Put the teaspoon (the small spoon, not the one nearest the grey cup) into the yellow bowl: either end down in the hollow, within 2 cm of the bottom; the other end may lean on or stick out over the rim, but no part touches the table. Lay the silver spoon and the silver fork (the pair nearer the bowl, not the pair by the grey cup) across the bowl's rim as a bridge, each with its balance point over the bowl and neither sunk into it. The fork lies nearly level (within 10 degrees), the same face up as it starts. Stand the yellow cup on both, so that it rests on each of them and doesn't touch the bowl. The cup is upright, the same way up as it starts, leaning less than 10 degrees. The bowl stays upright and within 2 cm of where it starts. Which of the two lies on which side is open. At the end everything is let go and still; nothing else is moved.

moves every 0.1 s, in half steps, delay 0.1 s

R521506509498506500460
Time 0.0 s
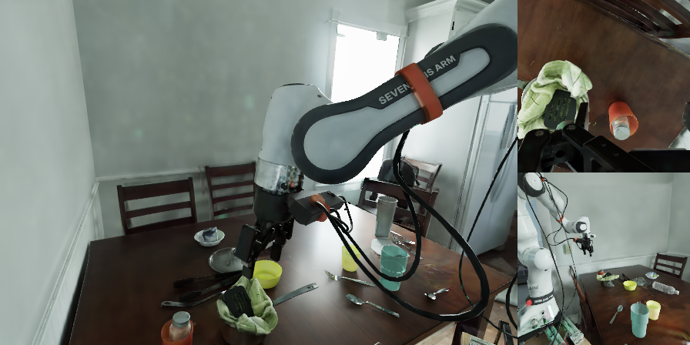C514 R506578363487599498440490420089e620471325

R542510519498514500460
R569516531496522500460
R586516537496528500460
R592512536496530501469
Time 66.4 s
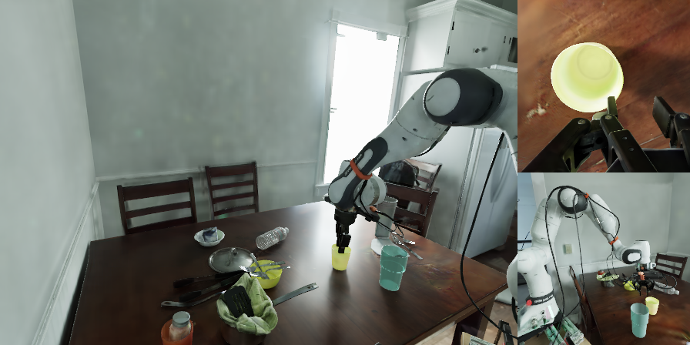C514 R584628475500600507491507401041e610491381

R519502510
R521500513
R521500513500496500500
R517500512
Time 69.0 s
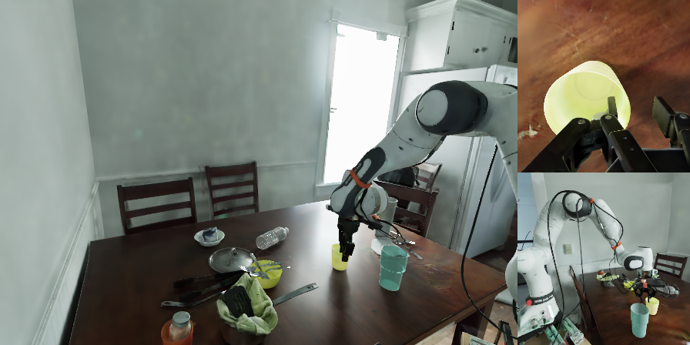C514 R588638476500600505493505400041e610496387

R500506514506504499500
R501500510506502499500
R499498508506502499500
R499500508504502499500
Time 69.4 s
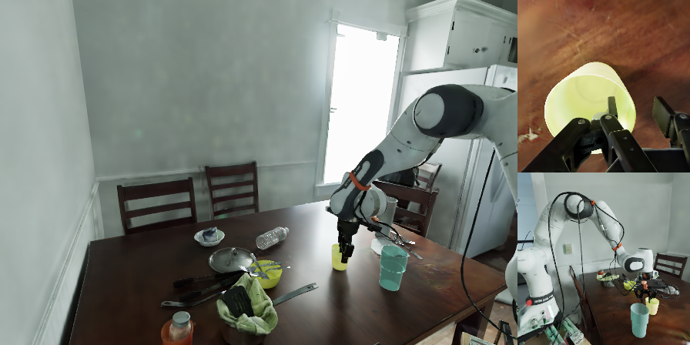C514 R588639477500600505493505400041e610497388

R499500506
R501500504504502499460
R501500504504504499460
R502502500502502498462
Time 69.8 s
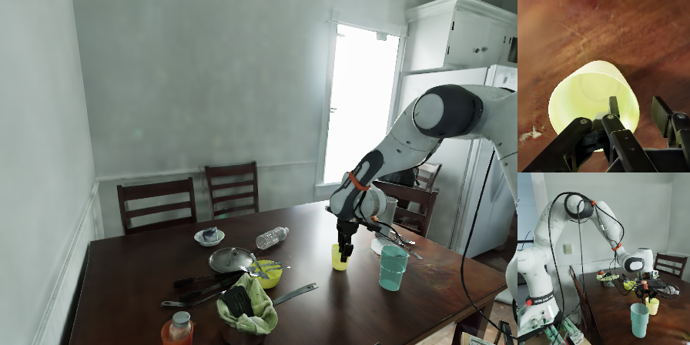C514 R588639478500600507493507401029e610498388

R502502498500502498472
R502500496500500498481
R504500497500500498490
R505500495
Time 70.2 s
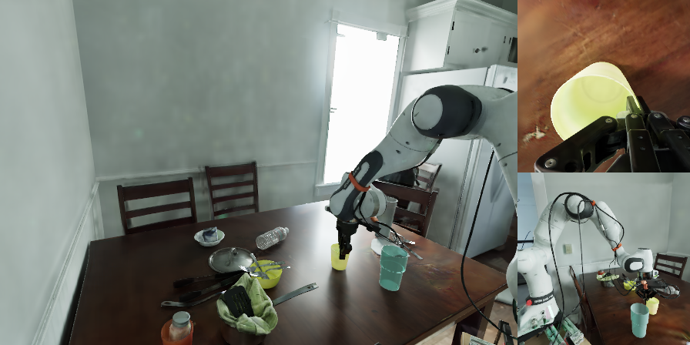C514 R587639478501600508492508401004e609498388

R503500494
R505500495
R505500495
R505500495
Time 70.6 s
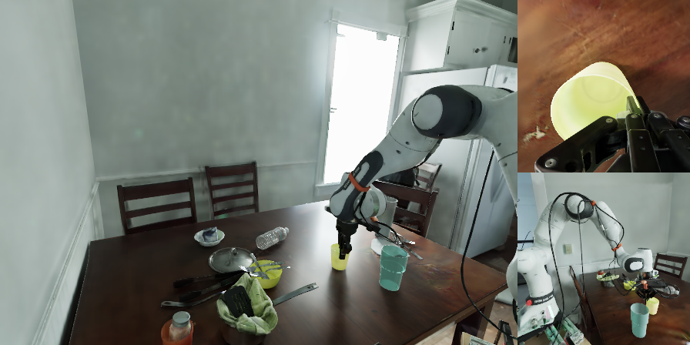C514 R588639478501600508492508401004e609497387

R503500494
R503500494
R501478492
R499454490
R478438483
R454424478498500502497
R427430471
R410442464496498503497
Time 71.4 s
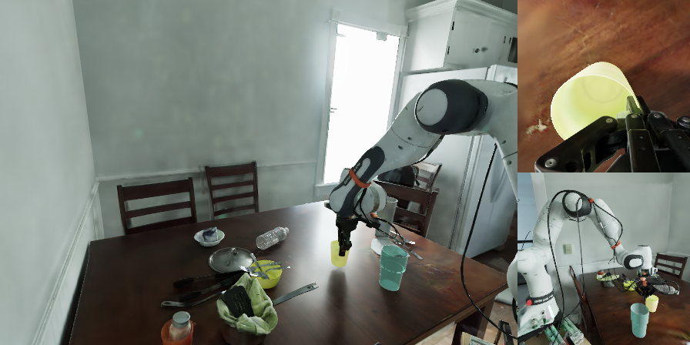C514 R584633477502600508491508401004e608495384

R402456462494498503497
R400464463494500503497
R402466465494500503497
R403466470494500503497
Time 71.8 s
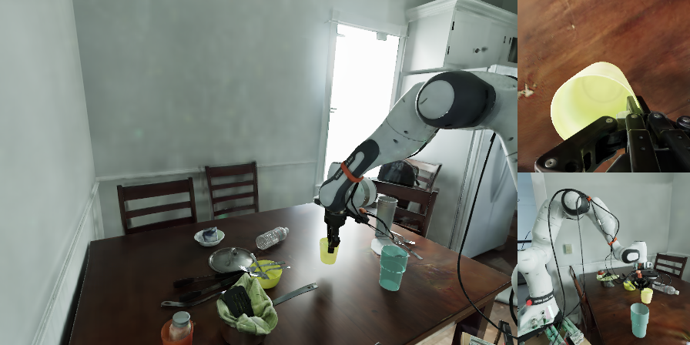C514 R571629471501600506492506401004e605492381

R403464474496500503497
R400462477496500503497
R398462479496500503497
R398462479494500503497
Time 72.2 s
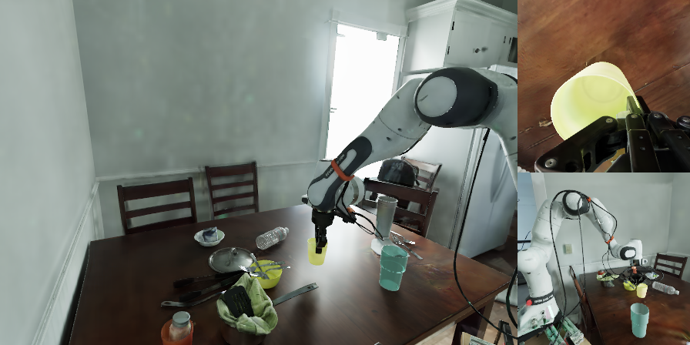C514 R558626466500600505492505400004e601492378

R398462479494500503497
R396462479493500505497
R396464481493500505497
R394466481493500505497
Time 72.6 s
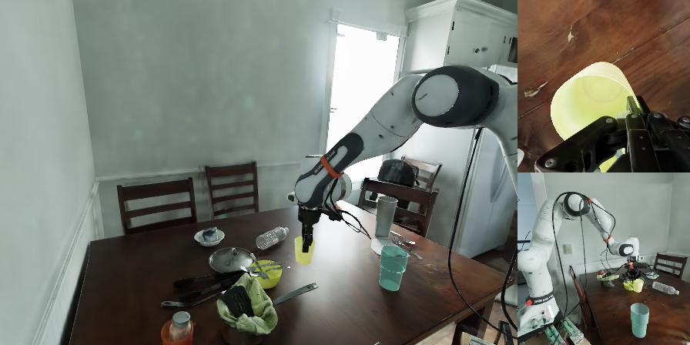C514 R545623462499600504492504400004e598492377

R394468481493500505497
R392470480493500505497
R394474481493502505497
R401478484493502505497
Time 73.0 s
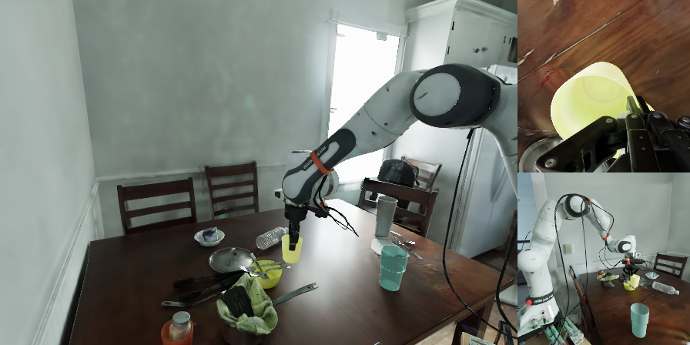C514 R532619458499600503492503400004e594492375

R413482489493500505497
R426490493494500503497
R436494496494500503497
R444498499494500503497
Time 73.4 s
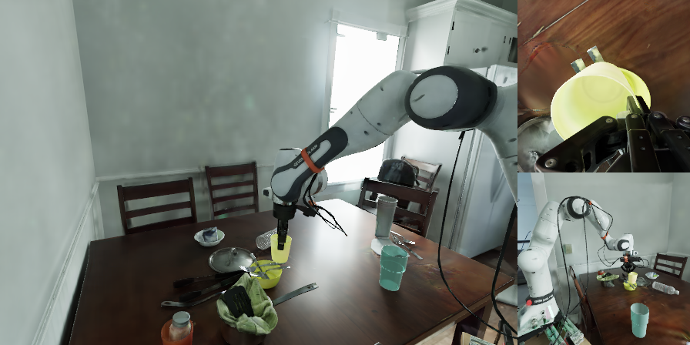C514 R523618456498600502492502400004e591493375

R450498500494500503497
R454498500494500503497
R456496498494500503497
R460494499494500503497
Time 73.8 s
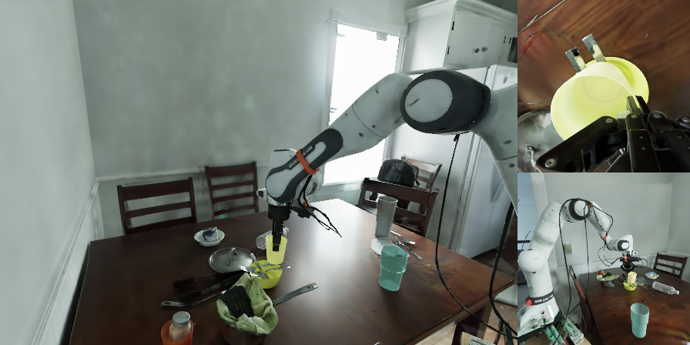C514 R520619455498600502492502400004e590495376

R464498499494500503497
R469502502496500503497
R471502502496500503497
R473500503496500503497
